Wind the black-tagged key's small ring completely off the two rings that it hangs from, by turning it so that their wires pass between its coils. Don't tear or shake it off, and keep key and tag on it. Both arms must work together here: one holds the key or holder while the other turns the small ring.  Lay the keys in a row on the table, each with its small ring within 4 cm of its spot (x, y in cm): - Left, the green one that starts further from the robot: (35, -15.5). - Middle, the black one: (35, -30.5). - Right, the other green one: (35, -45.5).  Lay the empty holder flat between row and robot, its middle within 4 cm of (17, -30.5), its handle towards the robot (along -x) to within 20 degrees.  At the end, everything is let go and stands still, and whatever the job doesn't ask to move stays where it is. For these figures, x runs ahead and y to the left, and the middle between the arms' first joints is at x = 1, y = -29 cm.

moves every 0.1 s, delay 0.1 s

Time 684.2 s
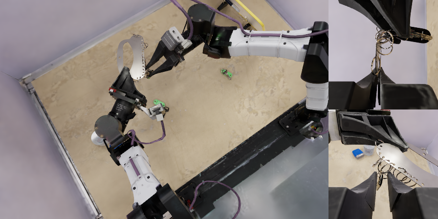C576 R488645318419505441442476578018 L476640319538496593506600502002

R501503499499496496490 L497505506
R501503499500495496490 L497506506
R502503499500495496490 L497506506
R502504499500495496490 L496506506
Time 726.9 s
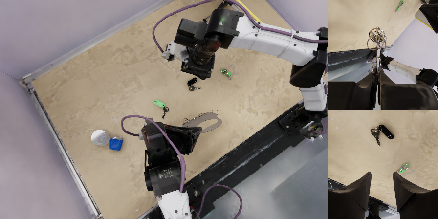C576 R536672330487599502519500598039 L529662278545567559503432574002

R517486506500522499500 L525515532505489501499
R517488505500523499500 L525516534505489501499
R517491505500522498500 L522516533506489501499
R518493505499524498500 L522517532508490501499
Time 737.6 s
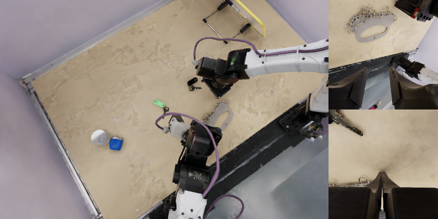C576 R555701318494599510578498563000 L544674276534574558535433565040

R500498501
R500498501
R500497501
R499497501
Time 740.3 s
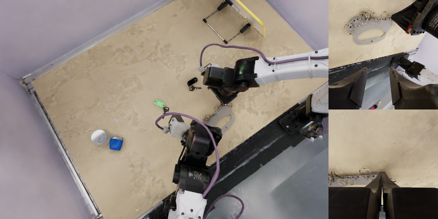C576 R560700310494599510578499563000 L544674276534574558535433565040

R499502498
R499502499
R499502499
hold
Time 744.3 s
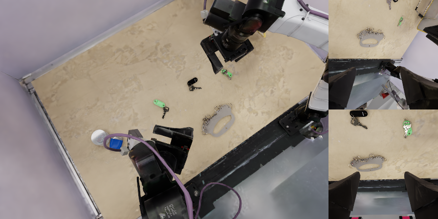C576 R552657331493599512585499552079 L517651268521573564521432571080

R501501504
R501501502
hold
hold
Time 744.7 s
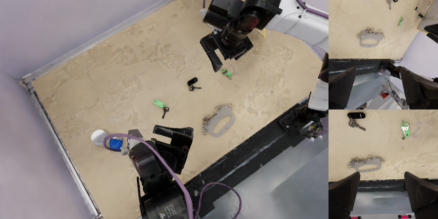C576 R552658333495599512585498552079 L517651268521573564521432571080

R498499499
hold
hold
hold
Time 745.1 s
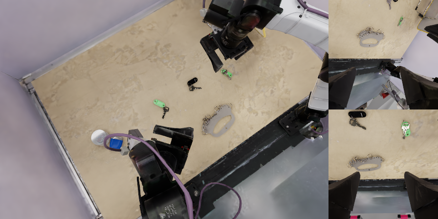C576 R552657333494599511585499553079 L517651268521573564521432570080

hold
hold
hold
hold
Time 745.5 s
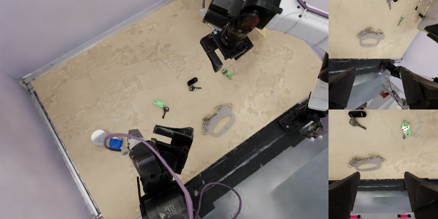C576 R552657333494599511585499553079 L517651268521573564521432570080

hold
hold
hold
hold
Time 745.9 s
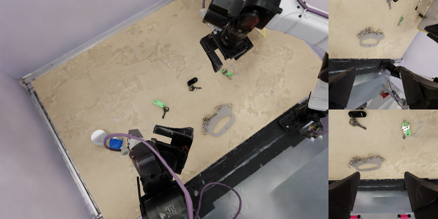C576 R552657333494599511585499553079 L517651268521573564521432570080

hold
hold
hold
hold
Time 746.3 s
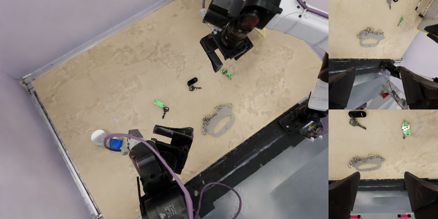C576 R552657333494599511585499553079 L517651268521574564521432571080

done
